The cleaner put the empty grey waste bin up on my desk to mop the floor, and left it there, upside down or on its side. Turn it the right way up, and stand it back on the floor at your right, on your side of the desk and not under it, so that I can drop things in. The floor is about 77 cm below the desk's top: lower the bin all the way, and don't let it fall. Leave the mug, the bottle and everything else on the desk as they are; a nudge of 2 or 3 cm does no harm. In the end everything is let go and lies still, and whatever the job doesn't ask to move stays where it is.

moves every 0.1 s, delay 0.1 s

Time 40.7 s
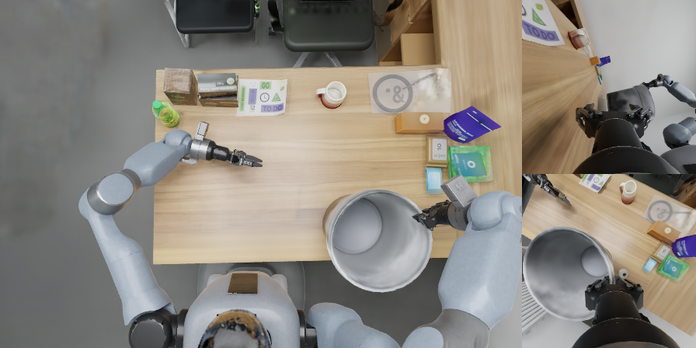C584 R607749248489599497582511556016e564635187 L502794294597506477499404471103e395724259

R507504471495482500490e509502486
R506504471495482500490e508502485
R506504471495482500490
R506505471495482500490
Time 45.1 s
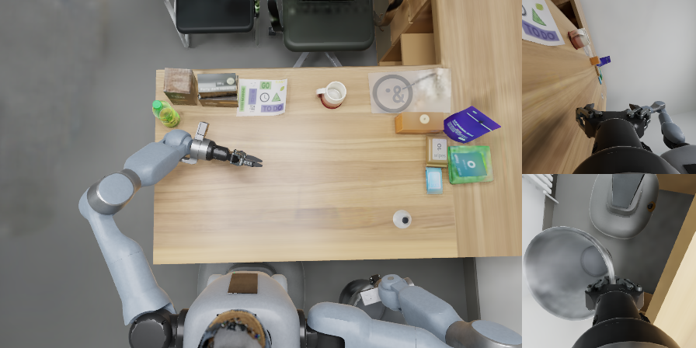C584 R605849181509599486470516594016e620688176 L502794294597506477499404471103e395724259

R497523494500497499490
R496530494500495499490
R492536492499496501490
R496524494
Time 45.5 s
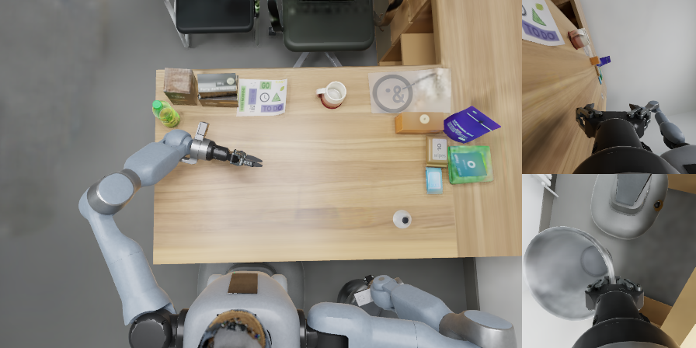C584 R603861179510599486465516592016e623700178 L502794294597506477499404471103e395724259

R498523495500497500490
R497530495500496500490
R493536494500496500490
R496524495
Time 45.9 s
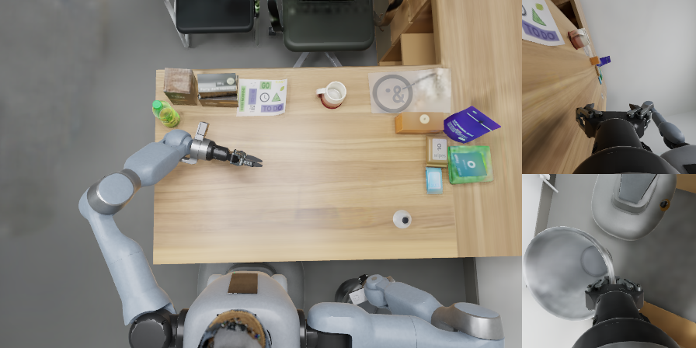C584 R602873177511599487461516591016e625713180 L502794294597506477499404471103e395724259

R497523496499497500490
R496531496500496500490
R493536496500496500490
R496523495
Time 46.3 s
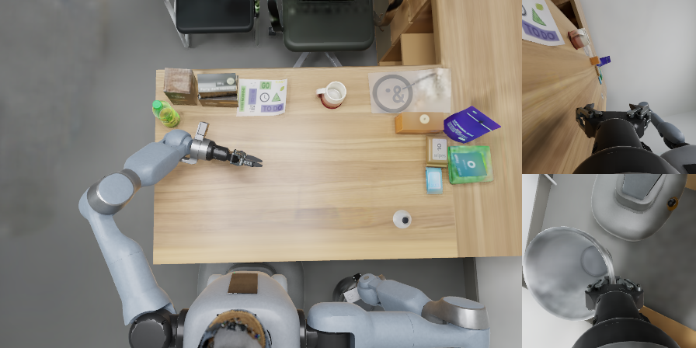C584 R600884177511599488457516589016e625725181 L502794294597506477499404471103e395724259

R497523497499498500490
R496531497500497500490
R492536497500497500490
R496524497
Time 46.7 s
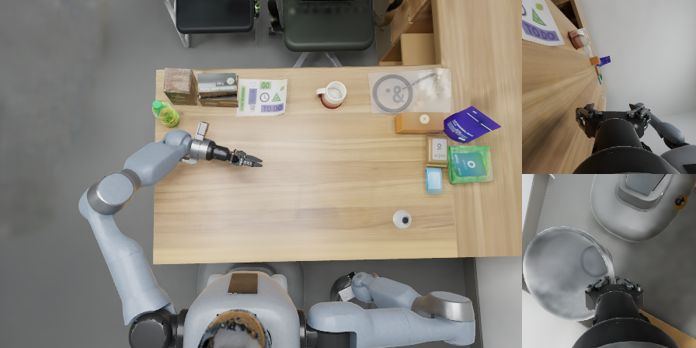C584 R598896177512599488453516587016e623737181 L502794294597506477499404471103e395724259

R498524498500498499490
R497530498500497499490
R492535497499496500490
R496524497
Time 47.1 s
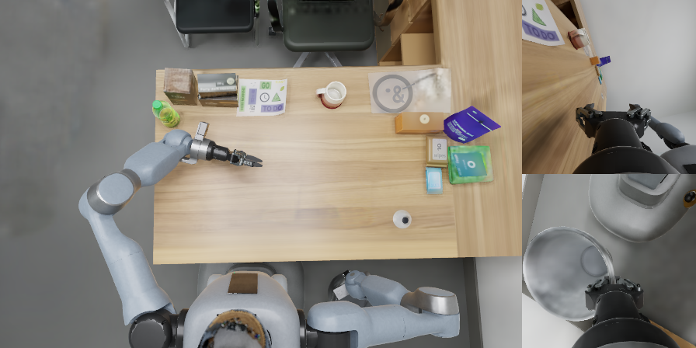C584 R596908177513598488450516585016e619749182 L502794294597506477499404471103e395724259

R499524498500498500490
R497531499500497500490
R493536499500497500490
R496524498
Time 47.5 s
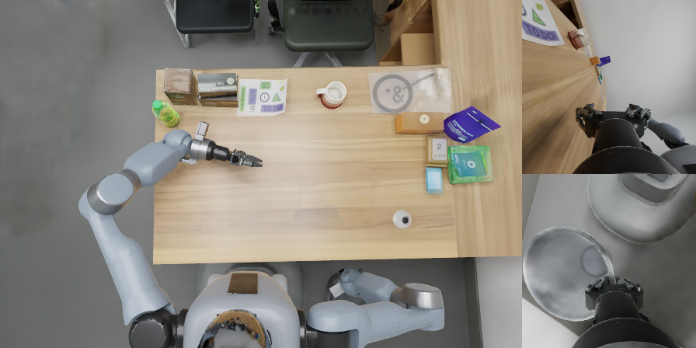C584 R594920177513598489447517583016e615759183 L502794294597506477499404471103e395724259

R500524498500498500490
R499531497
R495536498500498500490
R498524498
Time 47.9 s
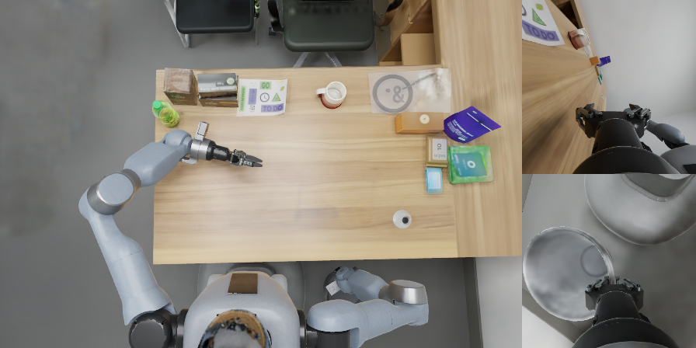C584 R593932177513599489446516582016e608770183 L502794294597506477499404471103e395724259

R502524497
R503531497
R499534497
R502524498
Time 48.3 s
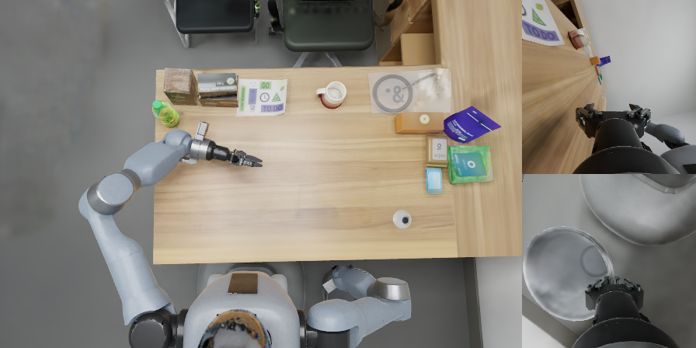C584 R592943177513599489445516582016e600780183 L502794294597506477499404471103e395724259

R506519498
R504519498
R500518498
R500514498
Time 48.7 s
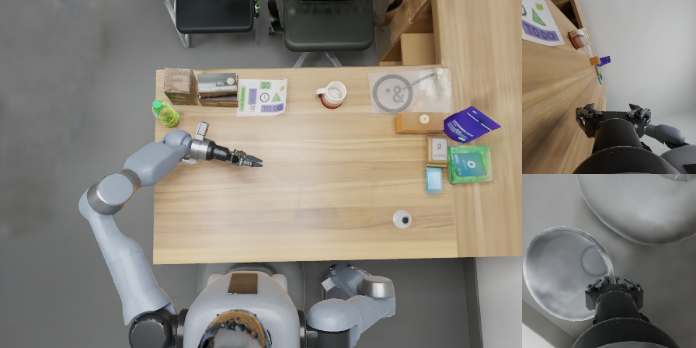C584 R592952177513599489445517582016e591787183 L502794294597506477499404471103e395724259

R503511498
R502509498
R500508498
R499506498
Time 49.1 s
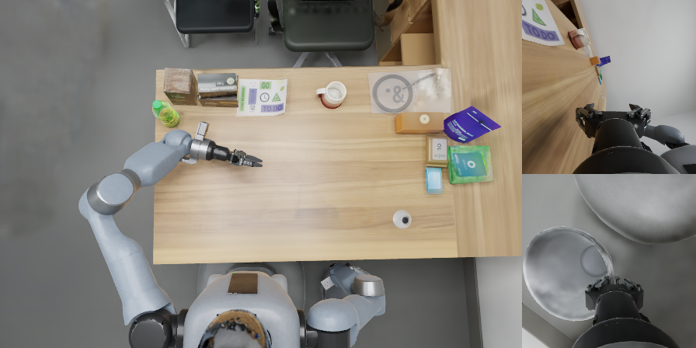C584 R593956177514598489445517582016e585791183 L502794294597506477499404471103e395724259

R499506498
R499506498
R499506498
R500504498
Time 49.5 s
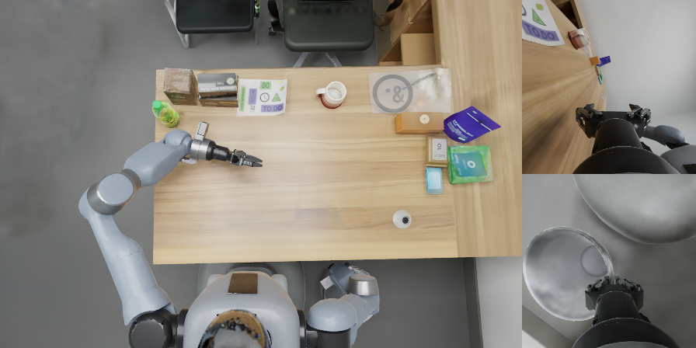C584 R593959177514598489445517582016e581794183 L502794294597506477499404471103e395724259

R500502498
R499501497
R497501497
R497501498
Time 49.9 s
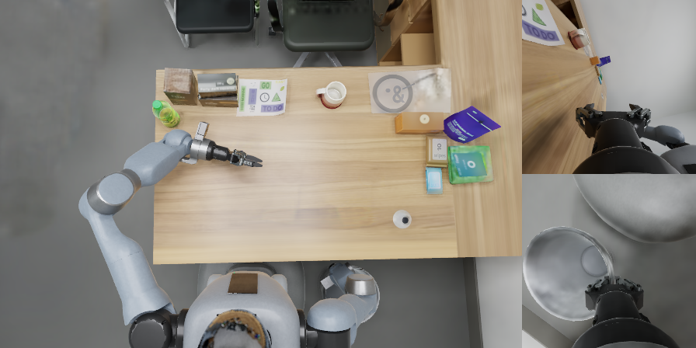C584 R594959177514598489445517582016e580795183 L502794294597506477499404471103e395724259

R497500498
R498500499
hold
hold
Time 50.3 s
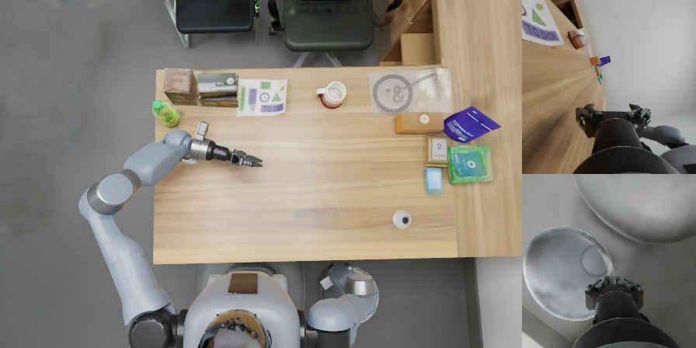C584 R593960176513598489445517582016e580795183 L502794294597506477499404471103e395724259

hold
R500501500
R500503500
R500504500
R501504500
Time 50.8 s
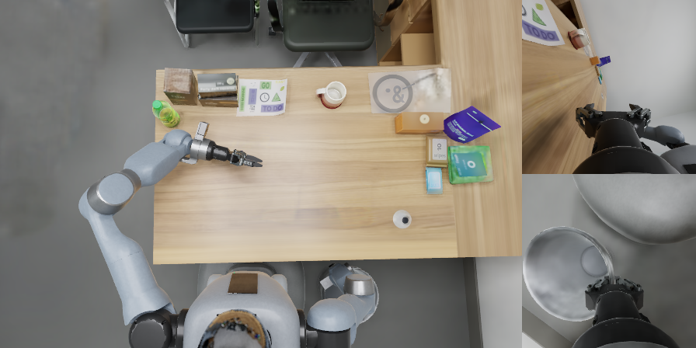C584 R592960176513598489445517582016e579795183 L502794294597506477499404471103e395724259

R500500500
R500500500
R504495498
R504495499
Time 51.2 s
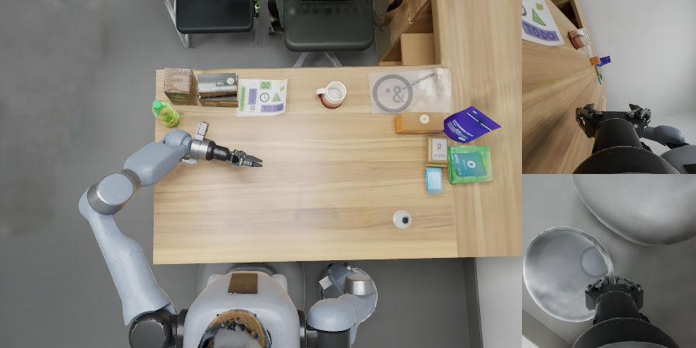C584 R591960177513599489445516582016e579795183 L502794294597506477499404471103e395724259

R501498499e504498500
R497500500
R498500500
hold
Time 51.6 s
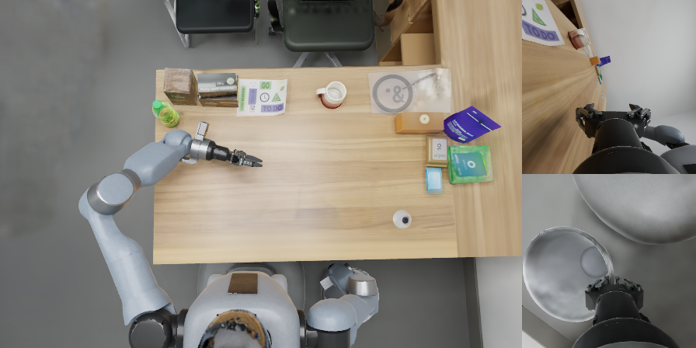C584 R592959176514598489445517582016e581794183 L502794294597506477499404471103e395724259

hold
hold
R501500500500500500540
R500500500500500500540
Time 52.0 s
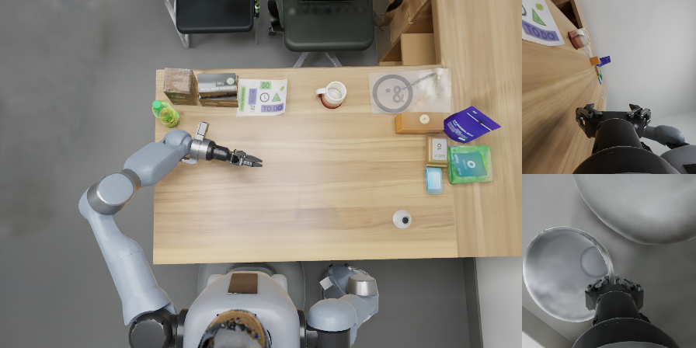C584 R592959176514598489445517582019e581794183 L502794294597506477499404471103e395724259

R499500500500500501540
R498501501500500501522
R499501501500500500509
R498500501
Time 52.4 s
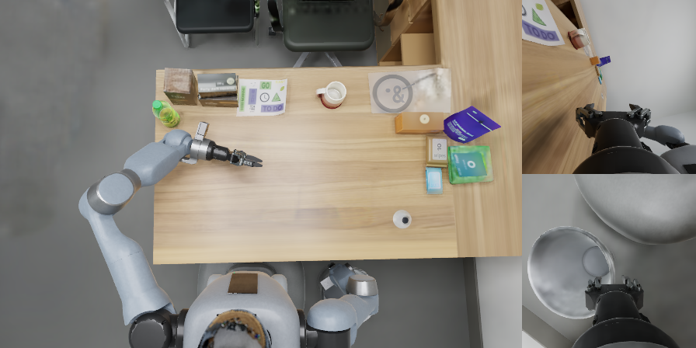C584 R593959176514598488445517582062e581794183 L502794294597506477499404471103e395724259

R497500501
hold
hold
R501477501
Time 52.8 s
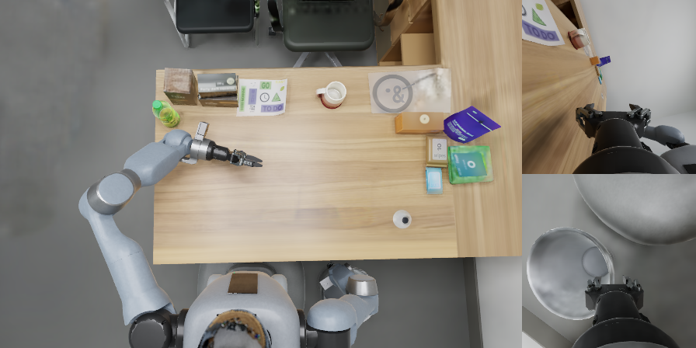C584 R592959176513598488445517582064e583792183 L502794294597506477499404471103e395724259

R501454501
R496444501
R482445500500500504500
R486445500500500504500
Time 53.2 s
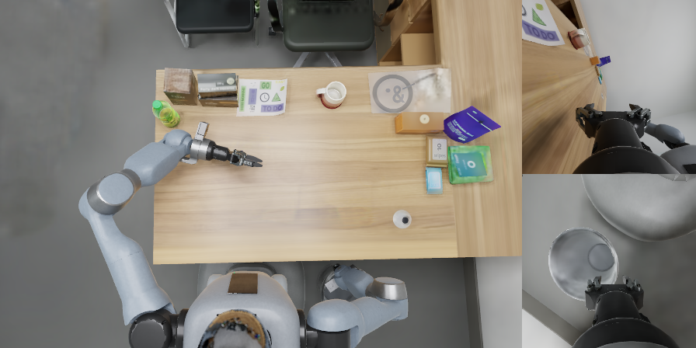C584 R596941176516598488445518582064e601778183 L502794294597506477499404471103e395724259

R494444500
R495445500
R495445500
R494467500
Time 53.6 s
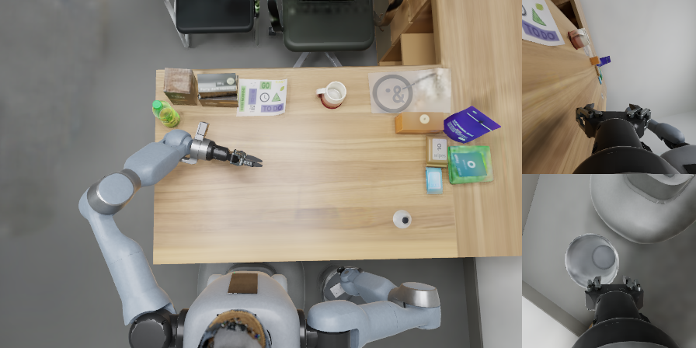C584 R597918176514598488445518582064e615760183 L502794294597506477499404471103e395724259

R493490500
R494500500
hold
hold
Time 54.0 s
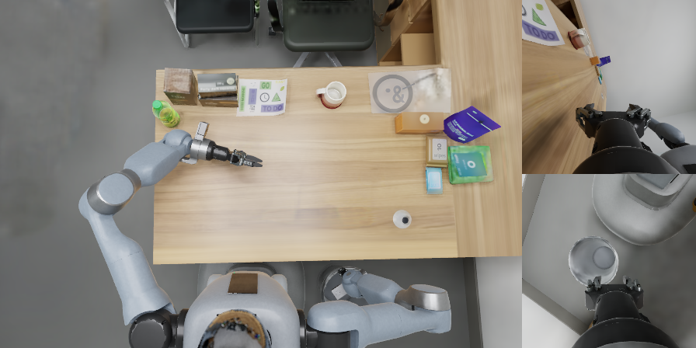C584 R595913176513598488445517582064e618753183 L502794294597506477499404471103e395724259

hold
hold
hold
hold
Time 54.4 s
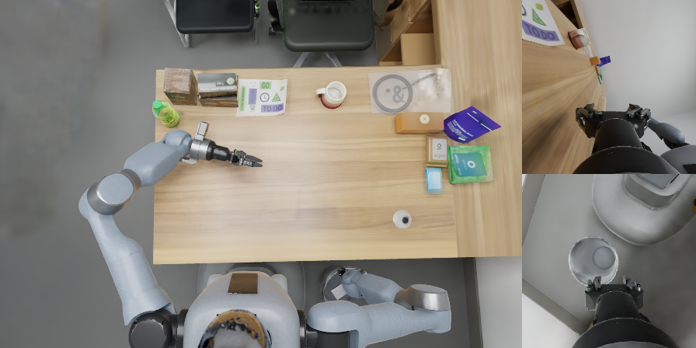C584 R595913176513598488445517582064e618754183 L502794294597506477499404471103e395724259

hold
hold
hold
hold
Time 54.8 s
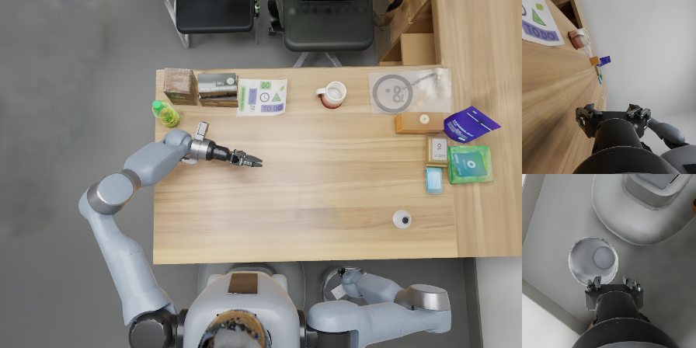C584 R595913176513598488445517582064e618754183 L502794294597506477499404471103e395724259

hold
hold
hold
hold
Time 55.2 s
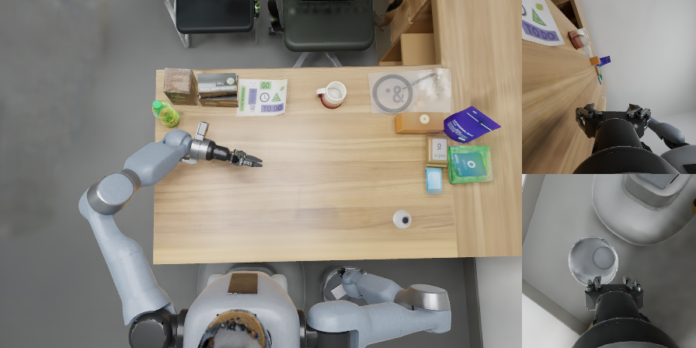C584 R595913176513598488445517582064e618754183 L502794294597506477499404471103e395724259

done
